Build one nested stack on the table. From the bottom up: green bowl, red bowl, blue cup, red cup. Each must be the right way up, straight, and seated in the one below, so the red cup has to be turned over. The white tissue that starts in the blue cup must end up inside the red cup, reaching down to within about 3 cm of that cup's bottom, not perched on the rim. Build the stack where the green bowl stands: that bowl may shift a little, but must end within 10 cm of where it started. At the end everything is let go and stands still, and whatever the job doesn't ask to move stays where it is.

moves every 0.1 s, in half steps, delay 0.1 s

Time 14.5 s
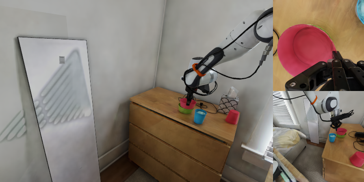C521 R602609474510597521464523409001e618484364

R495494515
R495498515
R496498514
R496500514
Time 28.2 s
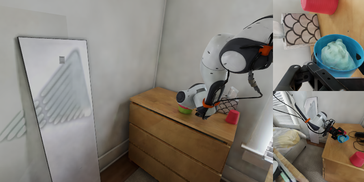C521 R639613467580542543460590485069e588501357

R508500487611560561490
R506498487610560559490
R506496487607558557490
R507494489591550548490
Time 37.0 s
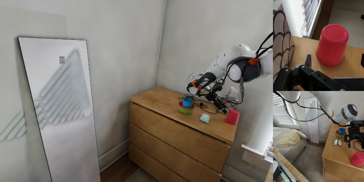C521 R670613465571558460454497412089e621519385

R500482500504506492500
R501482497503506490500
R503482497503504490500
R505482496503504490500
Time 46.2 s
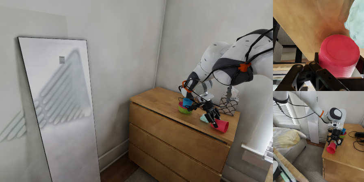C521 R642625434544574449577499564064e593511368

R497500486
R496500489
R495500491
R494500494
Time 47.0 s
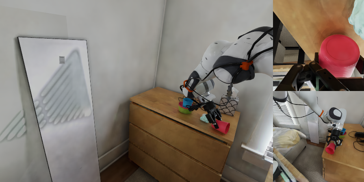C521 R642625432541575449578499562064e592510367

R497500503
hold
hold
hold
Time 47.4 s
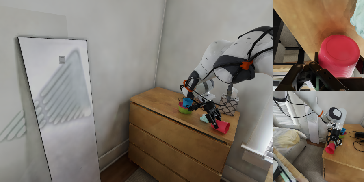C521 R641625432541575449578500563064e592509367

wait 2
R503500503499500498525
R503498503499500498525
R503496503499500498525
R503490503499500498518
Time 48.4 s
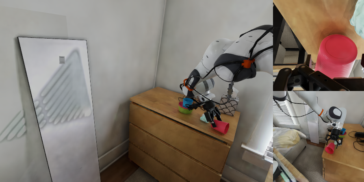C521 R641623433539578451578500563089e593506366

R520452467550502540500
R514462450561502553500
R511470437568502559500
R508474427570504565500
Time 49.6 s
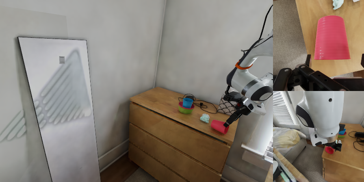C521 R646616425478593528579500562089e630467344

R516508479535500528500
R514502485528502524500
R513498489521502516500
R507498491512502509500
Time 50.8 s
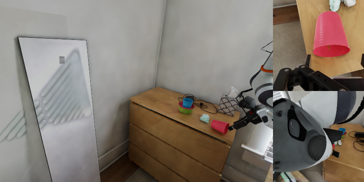C521 R649617422464582545579501561089e636467345

R496500499
hold
hold
hold
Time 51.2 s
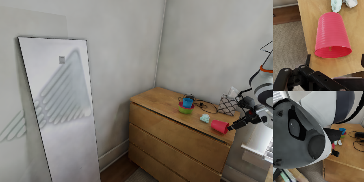C521 R648617422464582545579501562089e635467345

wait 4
R499500498
R494506500
R490512501
R484524510
R483538517
R482548521
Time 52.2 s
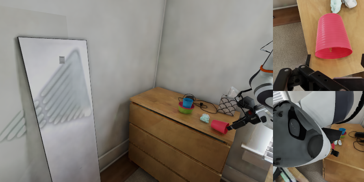C521 R647618422464581546580501560089e635467345

R484554527499496496500
R488550527499494496500
R493542524499494496500
R497532520
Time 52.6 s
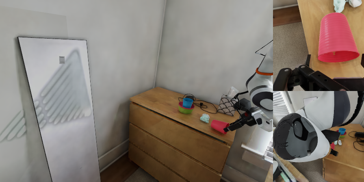C521 R645622424464581546580501560089e632469349

R498524518
R499520515
R496518514
R496518514
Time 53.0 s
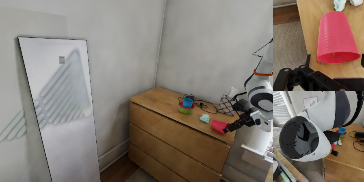C521 R645623425465582546579500561089e631471351

R498516511
R500514506
R503508503
R503502501
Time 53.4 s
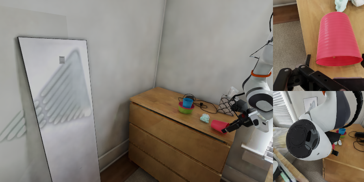C521 R644625426464582545578500562089e629472353

R503498501
R502494499
R502494499
R502494499
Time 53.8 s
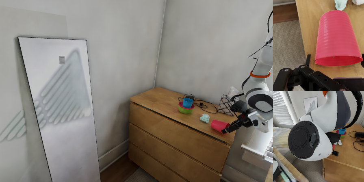C521 R645626426465582545578500562089e629473354

R499494498
R497494499
R496494499
R496494499
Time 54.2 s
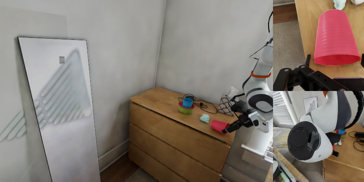C521 R645626426465582545579500562089e629473354

R497494499
R499496498
R501498496
R501500496
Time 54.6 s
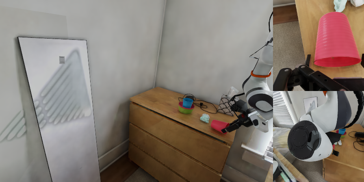C521 R645625427464582545578500562089e629472354

R500500494
R500500494
R500500494
R501500496
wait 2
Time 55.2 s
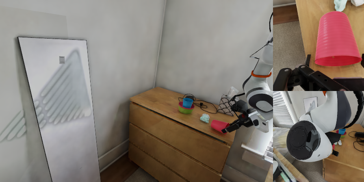C521 R645625426464582545579500562089e630472354

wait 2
R502500499499500498460
R502500499499500498460
R502500499499500498460
R502500499499500498460
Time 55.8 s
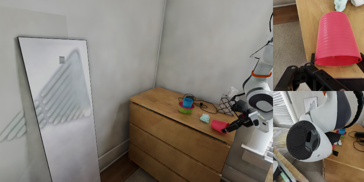C521 R645625426464582545579500562074e630472354

R502502499499500498460
R500502500500500500460
R500502500500500500460
hold
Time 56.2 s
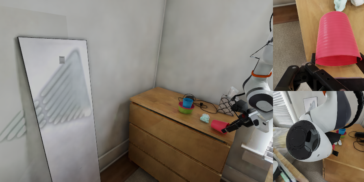C521 R645625426464582545579500562073e630472353

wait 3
R500498500
R500494500
R500472500
R500450500
R498414501
R494386500
R489368504501502502490
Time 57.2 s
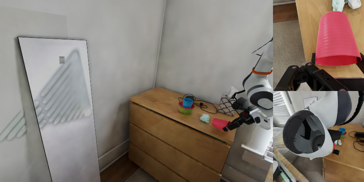C521 R646620426466583544578498563073e632469348

R483362506502500499490
R468376524503492484490
R458394543506484468490
R444422564504474450490
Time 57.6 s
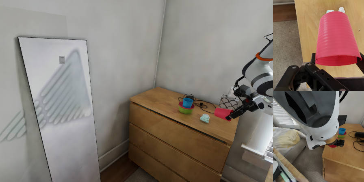C521 R646602430470584545575492565073e639462333

R445454560501476455490
R452478557498480458490
R462490556497482461490
R476500547498488469490
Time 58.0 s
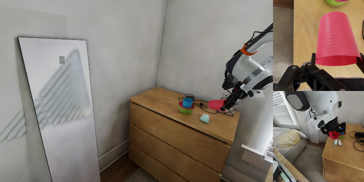C521 R639591439484588544561474575073e639460329

R476502547496488472490
R476504545494488472490
R478504546492488467490
R471498563492482458490
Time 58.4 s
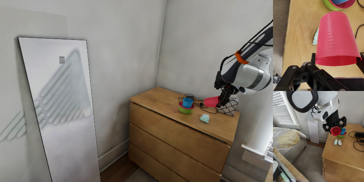C521 R634589445494590543548465580073e638461331

R475496568492482452490
R466488597484472431490
R462478626479464412490
R454470652475458399490
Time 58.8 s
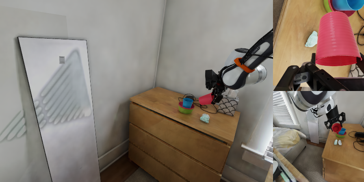C521 R628586452507591541526459588073e633463334

R447466667471454389490
R446486670465452389490e300640619
R445508668461454389490e309674631
R455532648462462403490
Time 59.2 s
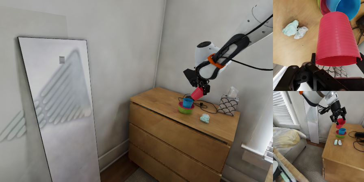C521 R619580471539585534484469594073e614472345

R459550629464470415490
R476550595472480440490
R491538569481490458490
R503522544489496474490
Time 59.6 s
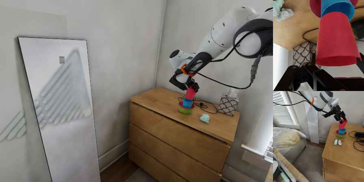C521 R612585487562572531462493592073e597491358

R504508524492500484490
R502502512492502490490
R501502504493502492490
R500508500493502492490
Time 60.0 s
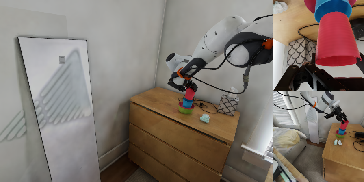C521 R612585491566568532459497591073e595497361

R499512498494504494490
R497514499495504493490
R499512503
R499508503
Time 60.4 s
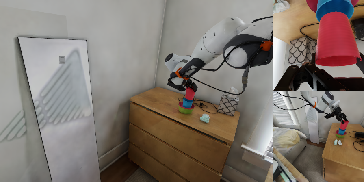C521 R612586491568567529460500592073e595499362

hold
hold
R502494499
R501494497
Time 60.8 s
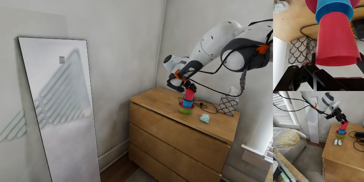C521 R612587491569566529461501592073e594501363

R501496497
R501498496
R501498496
R501498496
R501498496
R501498496
R501498496
R501498496
R501498496
R501500496
R501502496
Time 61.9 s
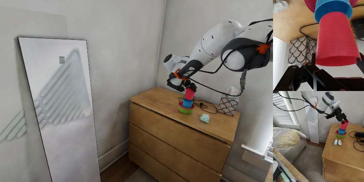C521 R612586492569567529461500592073e594501363

R502502495
R501502496
hold
hold
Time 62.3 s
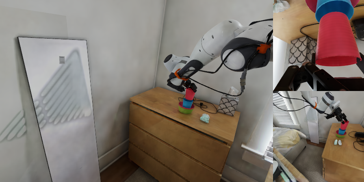C521 R612586491569567528461501592073e594500363

hold
hold
hold
hold
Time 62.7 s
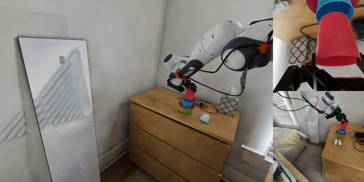C521 R612586491569567528461501592073e594500363

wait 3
R498500501
R494502502501500497490
R491506503503500497490
R491514503
R495522504
R498530505
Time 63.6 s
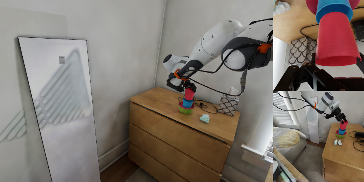C521 R611587491569567529460501592073e594500363

R500538506
R499548509
R497556510
R495566510506500500490
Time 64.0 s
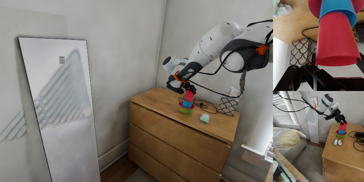C521 R611590489570566528461503592073e593502363

R495572510506500500490
R498570511506500500490
R498566511507500502490
R496550514507500502490
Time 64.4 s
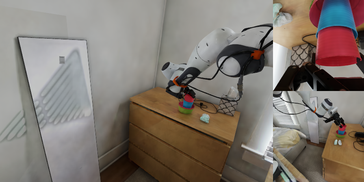C521 R611598489570566528460503592073e592505364

R497536516505500502490
R497524516505500502490
R497518516505502502490
R495516517506502504490
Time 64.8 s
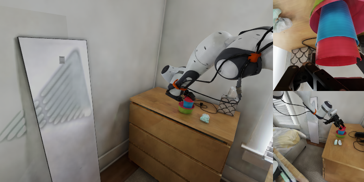C521 R611602488570565528460503592073e591507365

R495516517506502504490
R497516516505500502490
R498514518505500502490
R497514516
R499510515
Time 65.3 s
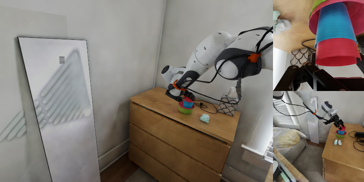C521 R611603489570566529461502592073e591507365

R498506513
R497500510
R498498505
R497498503
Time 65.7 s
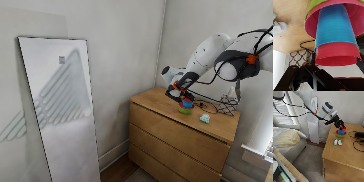C521 R611604490569566529461501592073e591509366

hold
hold
hold
R503498497
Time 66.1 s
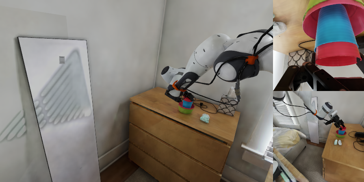C521 R610604491569566530460500592073e591509366

R503498497
R503498497
R503498497
R501498497
R501498497
R501498497
R501498497
R501498497
R501498497
R501498497500500500515
R501498497500500500515
R501492497500500500515
R501488497500500500509
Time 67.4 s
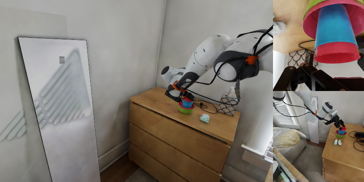C521 R611604491569566530460500592084e591509366

R502464493
R503438490498498501500
R513424464492492507500
R522420437486484514500
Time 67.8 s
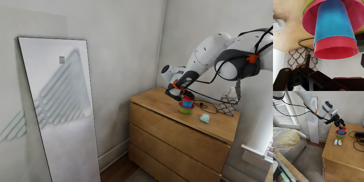C521 R611601491569566530460500592088e592506365

R539446389476468523500
R547472350470456534500
R553512314466446542500
R555540290465440546500
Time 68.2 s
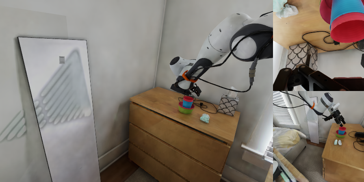C521 R616592483560573533448504586088e599490358

R546574295471442544500
R535598311476446540500
R520602359483462531500
R510598403489474523500
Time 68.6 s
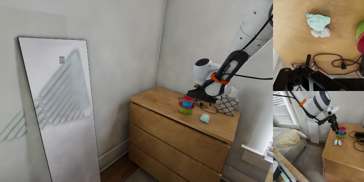C521 R624603459537586534427504568088e613474349

R500568447495484515500
R496546476498490507500
R495524493501494504500
R497512499
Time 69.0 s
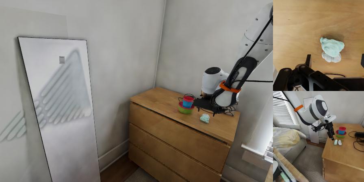C521 R625613450529590533422502563088e615474350

R500506500
hold
hold
R504502499
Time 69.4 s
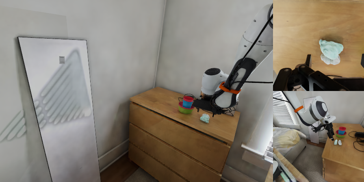C521 R624614450528590533421501562088e615474351

R506502498
R506500498
R503500497
hold
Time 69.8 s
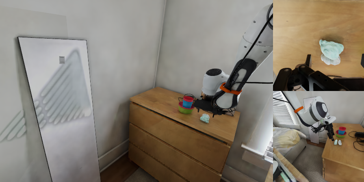C521 R625614450527590534421500562088e614475351

hold
hold
hold
hold
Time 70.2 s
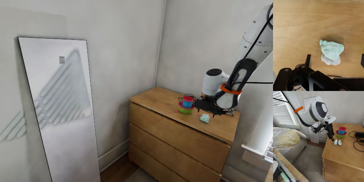C521 R625614450527590534421500561088e614475351

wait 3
R500502500
R503512501
R506524504
R511542513
R514556523
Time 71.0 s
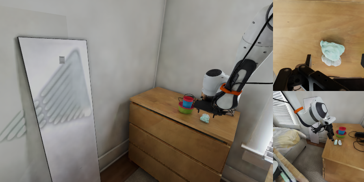C521 R625616449527590534421501561088e614476351

R517562530
R517564536
R508552533
R502540529
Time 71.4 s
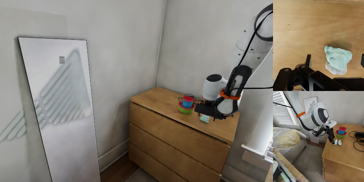C521 R628623450528590534420502560088e611480356

R496524525
R493514522502504506500
R491510518502504506500
R493508517502504506500
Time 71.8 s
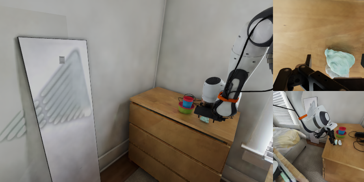C521 R629626452528590534420502560088e610483359

R493508515502504506500
R493508515502504506500
R496508512
R499506509
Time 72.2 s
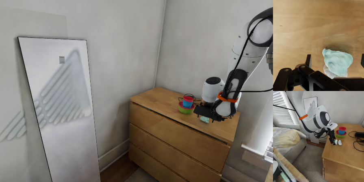C521 R628626453527590534421500561088e610483360

R499504504
hold
hold
hold
